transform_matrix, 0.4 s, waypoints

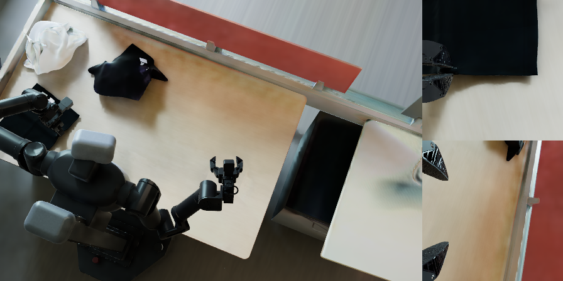R 368 -444 217, 73 32 -60, 38 -92 -3, 92. L 200 401 36, -12 3 -99, -28 -96 0, 9. Camera -156 -583 2409, 25 10 -96, 38 -93 0
right matrix: 0.565 0.382 0.731 0.368 0.211 -0.924 0.320 -0.444 0.798 -0.026 -0.603 0.217; gripper: 0.092
left matrix: 0.952 -0.280 -0.124 0.200 -0.278 -0.960 0.034 0.401 -0.128 0.002 -0.992 0.036; gripper: 0.009

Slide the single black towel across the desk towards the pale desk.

left matrix: 0.971 -0.216 -0.099 0.248 -0.230 -0.960 -0.159 0.265 -0.061 0.177 -0.982 0.033; gripper: 0.000
